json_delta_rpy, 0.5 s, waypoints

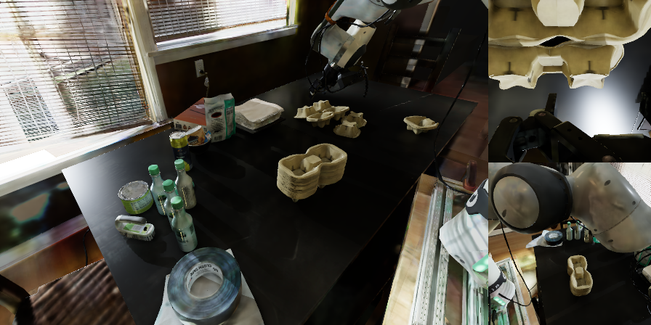R 583 -550 133, 46 -15 -88, 30 95 0, 83. Camera 199 506 540, 50 -64 -58, -80 -59 -4

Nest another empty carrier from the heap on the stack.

{"arm": {"position": {"x": 47.3, "y": -12.6, "z": -87.1}, "rotation": {"roll": 0.6, "pitch": 0.3, "yaw": 0.2}}}
